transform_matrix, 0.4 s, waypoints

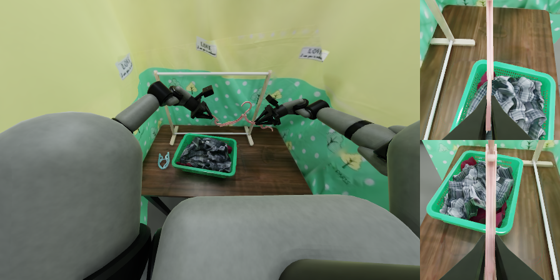R 548 -193 284, -6 85 -52, 100 7 0, 10. L 534 50 332, 5 -75 -66, -100 -5 -2, 4. Base. Camera 63 58 661, 69 -1 -72, -1 -100 0
right matrix: -0.033 0.998 -0.061 0.548 0.524 0.070 0.849 -0.193 0.851 -0.004 -0.525 0.284; gripper: 0.010
left matrix: 0.014 -0.999 0.053 0.534 -0.660 -0.049 -0.750 0.050 0.751 -0.024 -0.659 0.332; gripper: 0.004
base: 0.000 0.000 0.000

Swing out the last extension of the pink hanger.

right matrix: -0.039 0.997 -0.061 0.549 0.522 0.072 0.850 -0.195 0.852 0.001 -0.524 0.289; gripper: 0.000
left matrix: 0.017 -0.998 0.064 0.534 -0.436 -0.065 -0.898 0.063 0.900 -0.013 -0.436 0.307; gripper: 0.001
base: 0.000 0.000 -0.001
